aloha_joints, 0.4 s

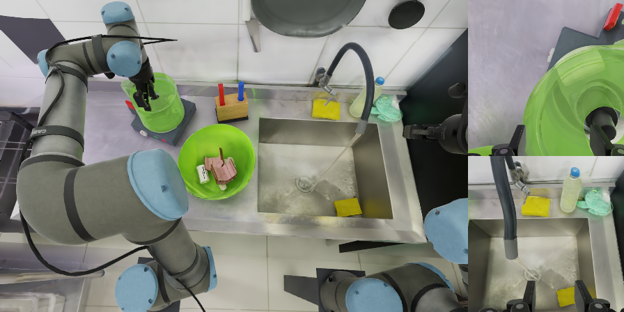R joints -73 -55 -110 -77 84 16, 381 -359 671, 48 1 -87, 0 -100 -1, 40. L joints -71 -108 -84 -88 92 -71, 575 375 458, -16 1 -99, 99 0 -16, 63. Camera 62 56 1223, 39 2 -92, 6 -100 0
[-1.236, -1.877, -1.475, -1.531, 1.610, -1.246, 0.72, -1.269, -0.963, -1.927, -1.349, 1.462, 0.271, 0.45]

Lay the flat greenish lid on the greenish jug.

[-1.239, -1.851, -1.348, -1.687, 1.609, -1.249, 1.00, -1.269, -0.963, -1.927, -1.349, 1.462, 0.271, 0.51]
